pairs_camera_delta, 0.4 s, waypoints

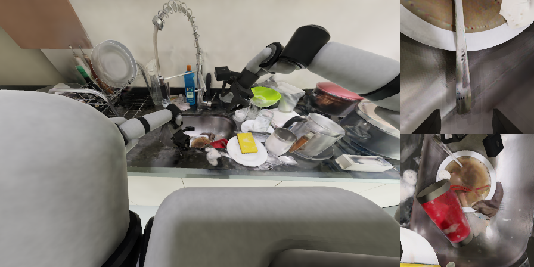R 102 -123 443, -45 51 73, -14 -85 51, 89. L -89 93 675, 29 81 50, 73 15 -67, 36. Base. Camera 461, 0 -69 -72

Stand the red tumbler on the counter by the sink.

R: position x=+0 y=+0 z=+0 | L: position x=+2 y=+20 z=+18 rotation rx=+0.9 ry=-1.5 rz=-1.2 grip=-1 | base forward=+0 left=+0 turn_left=+0.0
